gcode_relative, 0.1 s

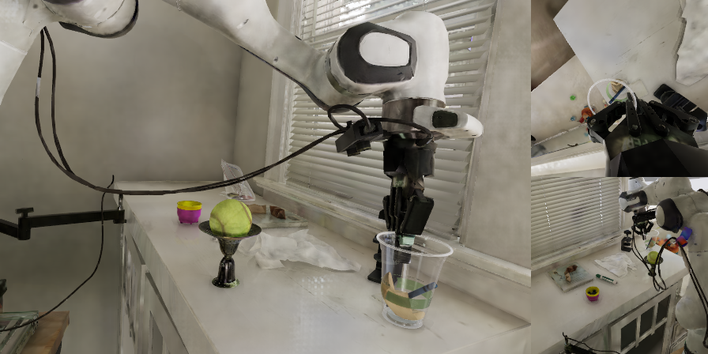R 658 -170 80, -7 -18 -98, 30 94 -19, 7. Camera 317 -591 241, 29 95 -13, 96 -28 9

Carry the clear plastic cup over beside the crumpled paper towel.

G91 G1 X0.1 Y-0.2 Z0.3 A-3.9 B1.2 C0.0 S7.0
